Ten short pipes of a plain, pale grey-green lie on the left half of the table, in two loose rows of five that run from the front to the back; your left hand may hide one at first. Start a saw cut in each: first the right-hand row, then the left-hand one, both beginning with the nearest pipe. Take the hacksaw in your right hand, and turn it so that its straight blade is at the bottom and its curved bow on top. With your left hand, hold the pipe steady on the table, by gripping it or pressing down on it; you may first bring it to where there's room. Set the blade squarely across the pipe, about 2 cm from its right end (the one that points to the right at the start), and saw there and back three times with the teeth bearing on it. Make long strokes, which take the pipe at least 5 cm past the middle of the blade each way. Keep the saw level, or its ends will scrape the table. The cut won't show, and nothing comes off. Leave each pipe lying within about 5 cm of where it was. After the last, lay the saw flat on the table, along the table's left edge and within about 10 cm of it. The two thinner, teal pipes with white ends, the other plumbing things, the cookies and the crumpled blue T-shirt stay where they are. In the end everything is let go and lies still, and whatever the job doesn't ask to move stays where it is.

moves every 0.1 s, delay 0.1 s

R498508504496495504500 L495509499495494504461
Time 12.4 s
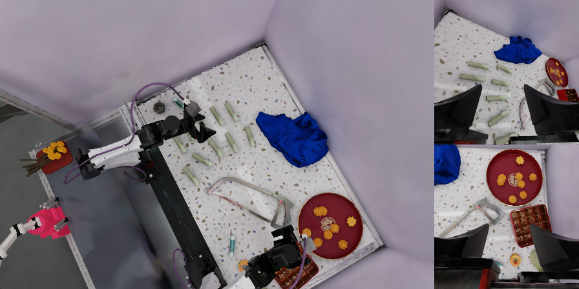C581 R570801203573563526542488410089 L489800320586533539551457425090

R497517507492491508500 L489518498491488508461
R497527513488486512500 L486524494487483511472
R499530517486483514500 L485524488485481513500
R499527521486481514500 L486521486484480512500
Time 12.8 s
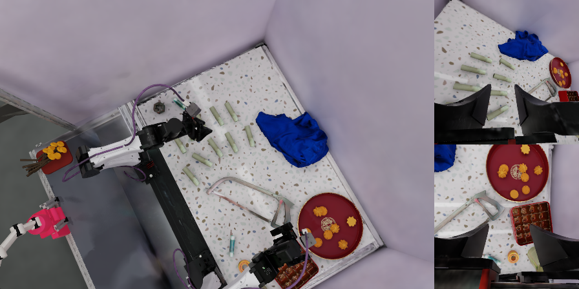C581 R570809204565572524549485414089 L486806318580543543560456433051

R500525521486481514500 L486515486484479511500
R499525521486481514500 L487511486485479510500
R499526520486481515500 L487511485485479510500
R498527519486481515500 L487512485485479511500
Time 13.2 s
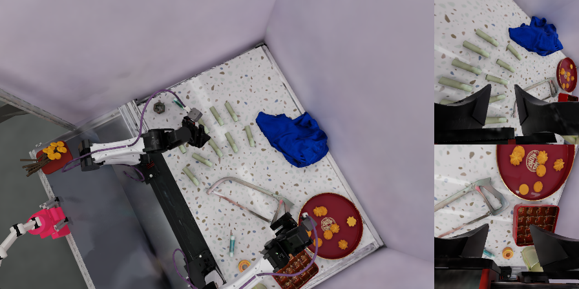C581 R571819210549585522565482426089 L483814311566560545574456450051

R498527519486481515500 L486513484485479511500
R497528518486480516500 L486513484485480511500
R496529518486480516500 L486513483486480511500
R495530516485480517500 L487513483486480512500
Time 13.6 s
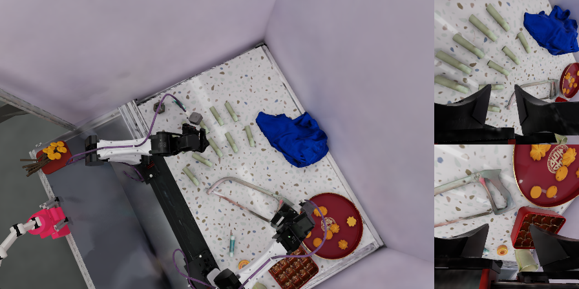C581 R572829216531594516579484440089 L481820305551574544586459469051

R494530514484481518500 L487513482486480512500
R494528512485482518500 L487513482486481512500
R493526510485482517500 L487513481485481512500
R492522506486484516500 L488513478484482512500
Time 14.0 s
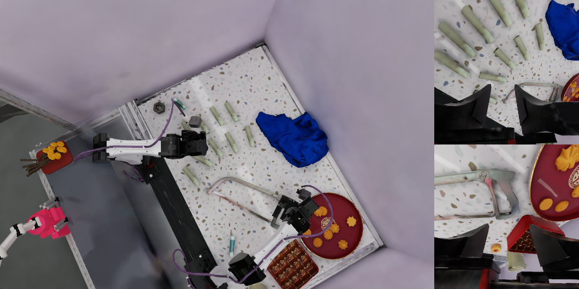C581 R574840222515599506589490457089 L478825299534585540594468489051

R492519505487485515500 L489513476484483512500
R493514504489487513500 L488515474483483512500
R494512503491489512500 L488515473483483513500
R495509502493492509500 L487515473483483513500
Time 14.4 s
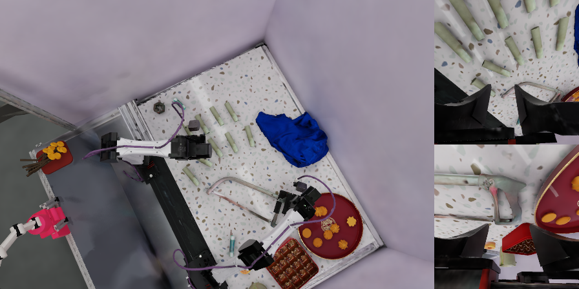C581 R575848226503600497595496469089 L476832294518594530597479508051

R496507503495494506500 L488515472483484513500
R494503501497496505500 L486515473483484513500
R493499500498497504500 L485514473483484514500
R493497499498497503500 L483515474483484515500
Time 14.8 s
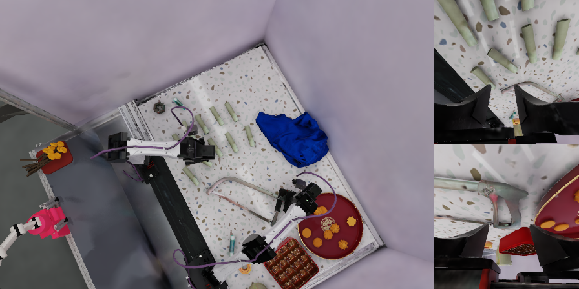C581 R576851228499600494596499473089 L475838287504599517596491525051

R493497499498498503500 L481516475482484516500
R493498499498498503500 L479516478482484517500
R493498499498498503500 L476516480483484517500
R494499499499498502500 L477512486487487515500
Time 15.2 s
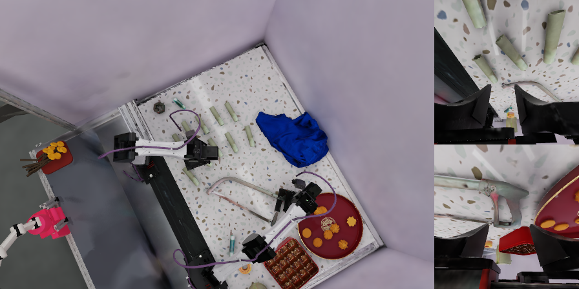C581 R575851228499600493597499474089 L473843280494600501593505538051

R495500499 L477511488488488515500
R498500499 L478509489489490514500
R498500499 L478509490490490514500
R498500499 L478509491492492514500
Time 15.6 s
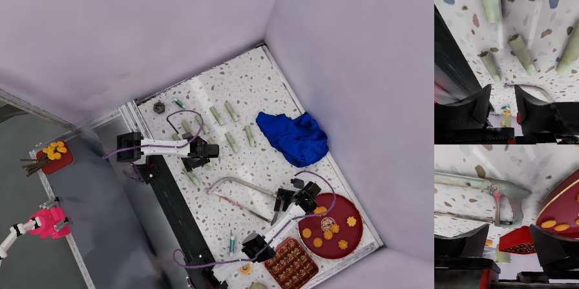C581 R575850228498600492597500476089 L471846278486599489588517545051

L480507493493493512500
L481506494493493512500
L482504495494494511500
L483504496495495510500
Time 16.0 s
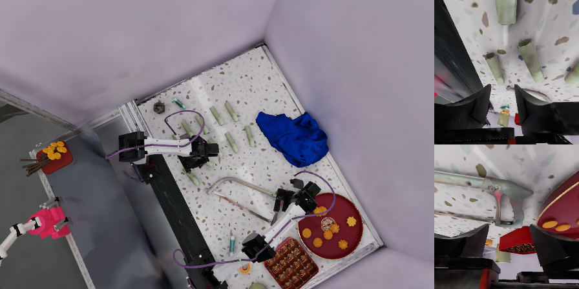C581 R574851227497600492597501476089 L468849277481597483584524548051

R501498500 L482505496496495510500
R501498500 L482504497497496510500
R501498500 L485502497498496509500
R502497501 L488500497498497507500
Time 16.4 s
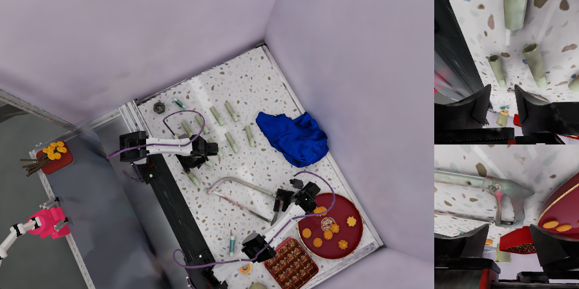C581 R574851227496600491597502476089 L467850276479596481582528550051

R502496501 L488499497498497507500
R502496502 L488499497498498507500
R502496502 L488499497498498507500
R502496502 L488499498498498507500
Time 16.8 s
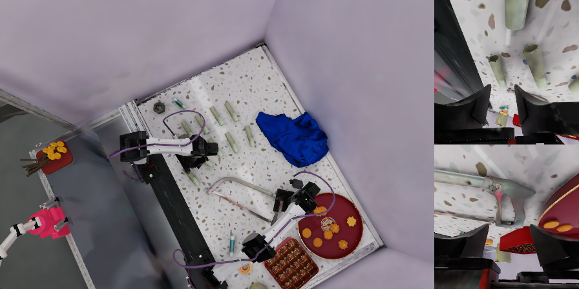C581 R573851227496600491597502476089 L466850276478596480581529550051

R503496502 L489499498499499506500
R502496502 L492499499499499504500
R502496502 L495499500
R502497502 L497500500
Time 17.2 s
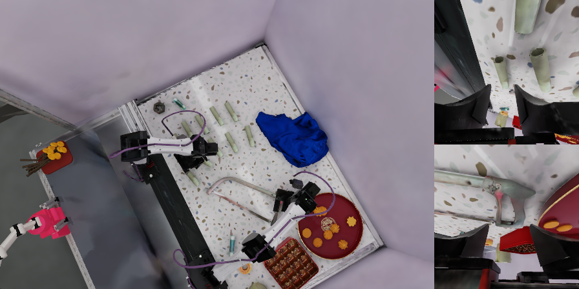C581 R573851227496600491597502476089 L464850276474594478579533551051

R502497501
R502497501
R502497501
R501498500
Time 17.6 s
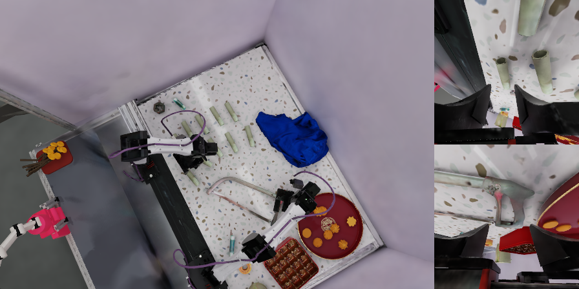C581 R574851227497600492597501476089 L463850276473594478578535551051

hold
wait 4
R502508499498501501500
R503515499497502500500
R503521500496502501500
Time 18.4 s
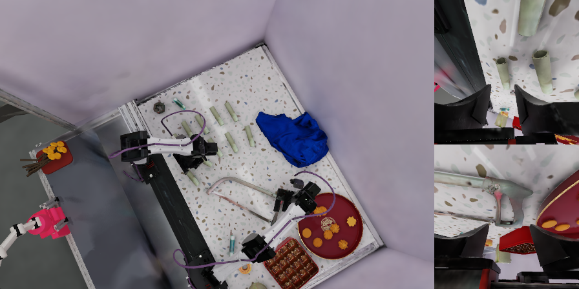C581 R574850228498600493597500476089 L463850276473594478578535551051

R502528498494502502500
R501531497494502503500
R500533497493502503500
R500533496493501503500
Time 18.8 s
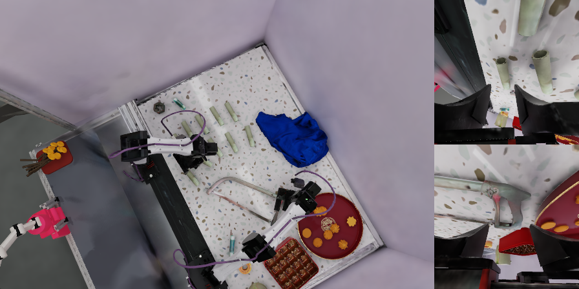C581 R575852229498600493597500475089 L463850276473594478578535551051

R499531496493501503500
R499529495493501503500
R498529495493501503500
R497530494492501503500
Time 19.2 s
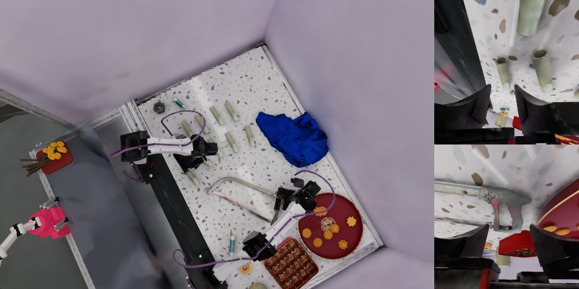C581 R575855229497600492597501475089 L463850276473594478579534551051

R497528495493501503500
R496526494493501503500
R496525494493501503500
R495524494493501503500
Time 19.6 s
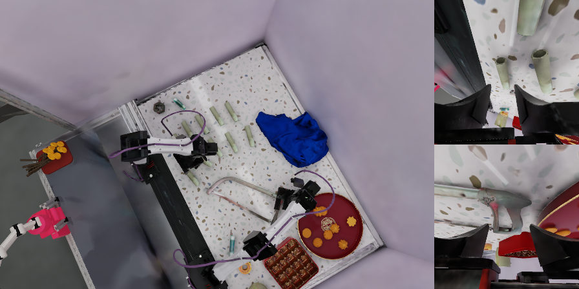C581 R576856229498600492597500475089 L464850276473594478579534551051

R495524493493501504500
R495523493493501504500
R495522494493500504500
R496514495495500502500
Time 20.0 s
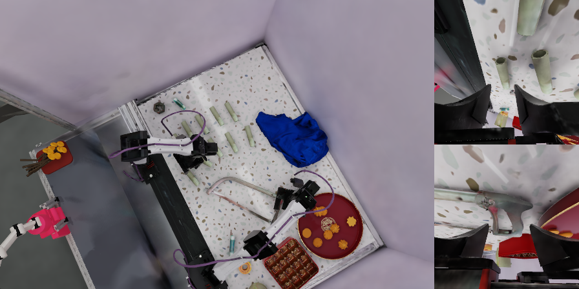C581 R575859228496599489597501474089 L464850276473594478579534551051

R497504498
R499496499
R501494500
R501494500
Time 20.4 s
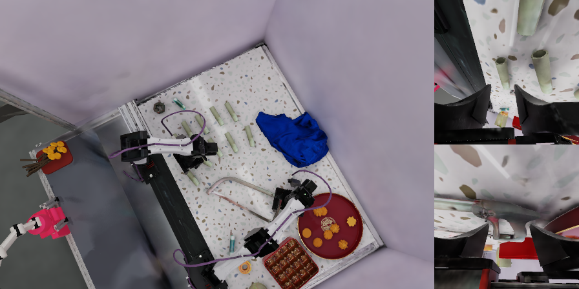C581 R574863227494599485597502475089 L464850276473594478579534551051

R501494500
R501496501
R501497502502500499500
R500500502
R501502502
R501504502
R501507502
R501509502
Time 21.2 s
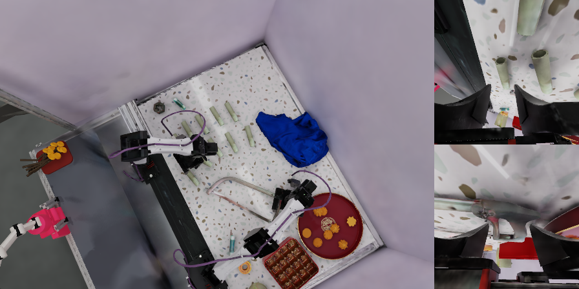C581 R574863227495599485597501475089 L464850276473594478579534551051

R500500500500500500500
hold
hold
hold
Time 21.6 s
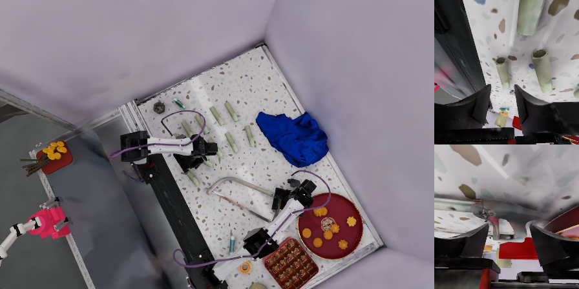C581 R574863227496599485597500475089 L464850276473594478579534551051

R500501500500500500460 L501506497500501498500
R501502501500500500460 L502513494499502496500
R501502501500500500460 L500518493499502497500
R500502501500500500460 L500519492499501497500
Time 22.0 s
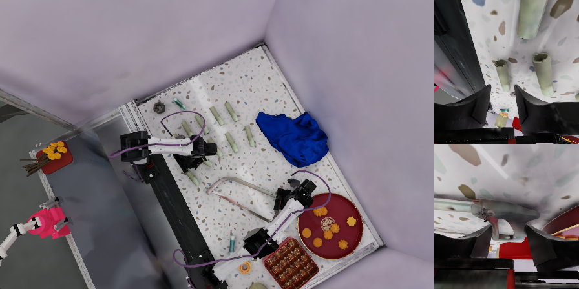C581 R574863227496599485597500475071 L463853276473594478579534551051

R499495501502500500460 L500517491499501497500
R498488502504500500460 L499516491
R496478502506500500490 L498513491499501499500
R495467501508500500490 L498510492499501500500
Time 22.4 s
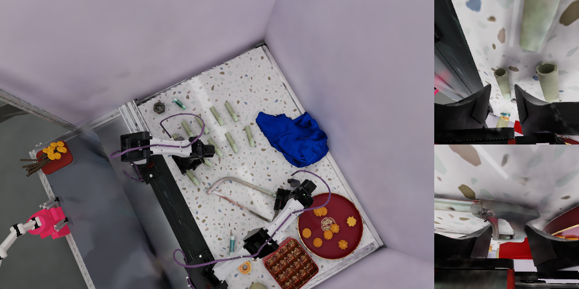C581 R574863227496599485597500475071 L461858275474594478580533550051

R497457506511499498490 L500506493
R498448511515498497490 L501504494
R498443516521495496490 L501502495
R499442518526493496490 L501502495
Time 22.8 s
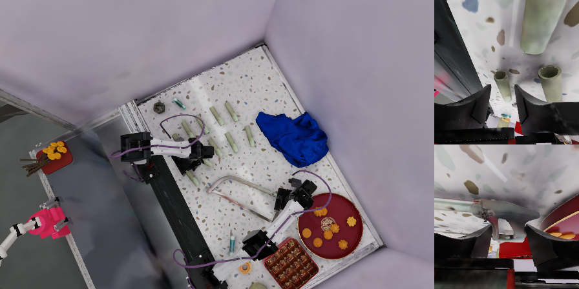C581 R575859228499599490597498475071 L460859274475594479580533550051

R497445516529491497490 L500502495
R497449516531489497490 L500502495
R497452515531489498490 L500502495
R498453517532489497490 L500502496
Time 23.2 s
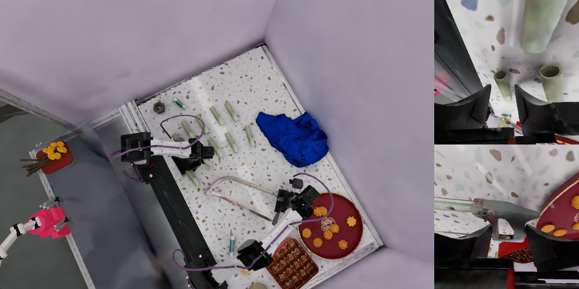C581 R573848230501600508598500480071 L460859273475594478581533549051

R498453521533488496490 L500501498
R497452523534488496490
R497450525535488495490
R498448527536488495490
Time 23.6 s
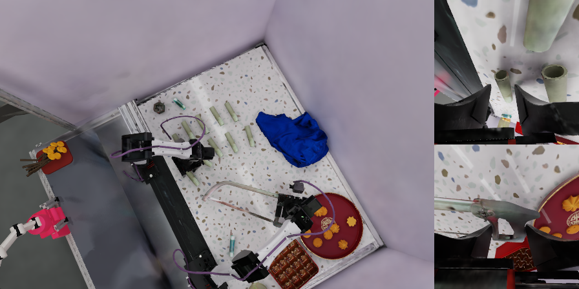C581 R573841231501596528599503488071 L460860273474594478580534549051

R498449529537488494490
R498449531538488494490
R497450533538488494490
R497449536539488493490
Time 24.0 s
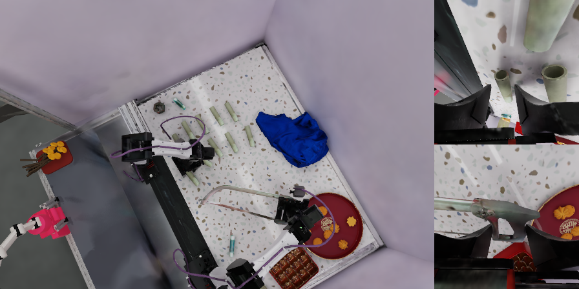C581 R572835234501587548600502494071 L460860273474594478580534550051

R497448538540487492490
R497446540540487491490
R497445542541487491490
R497443543541486490490
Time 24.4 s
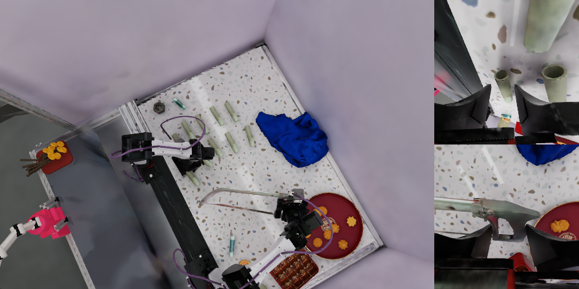C581 R571831239499575566600500501071 L460860273474594478580534550051

R496443544542486491490
R495441543542486491490
R493440541542486491490
R492439539541486491490
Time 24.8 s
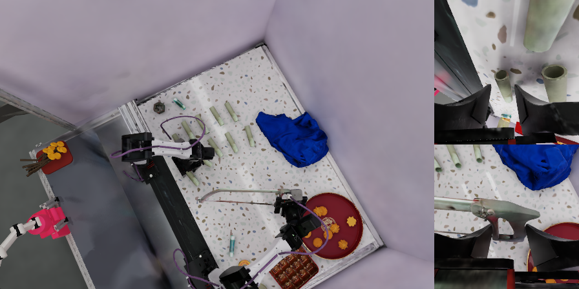C581 R570830247497558582600496506071 L460860273474594478580534550051

R492438532535487491490
R491438529533487491490
R489440527531487491490
R487445522527487492490
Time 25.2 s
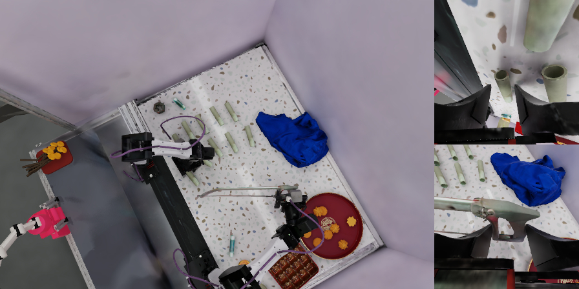C581 R571828253496541591599492508071 L460860273474594478580534550051

R486450519525487493490
R486451518523487493490
R486455516521488493490
R485462513517489495490
